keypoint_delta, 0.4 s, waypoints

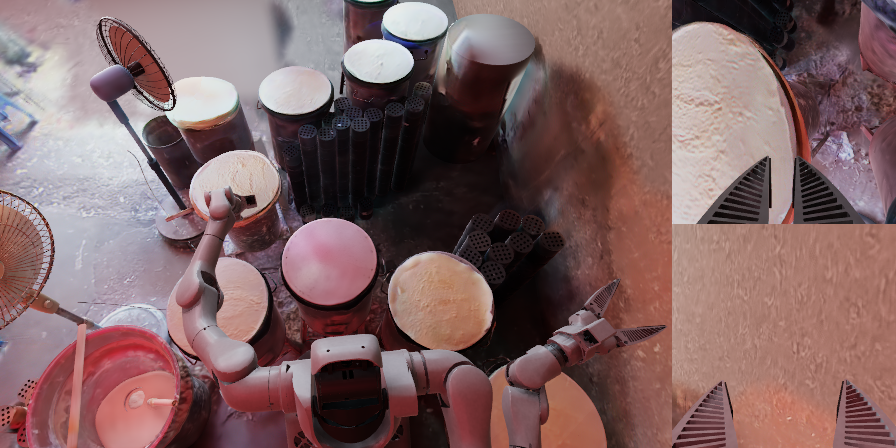R 709 885 291, 89 -9 46, 46 0 -89, 119. L -423 1271 807, -10 91 40, 25 41 -88, 25. Camera 1344, -2 86 51, 100 2 0

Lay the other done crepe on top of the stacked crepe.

R500500500 L509427451495496515494484519
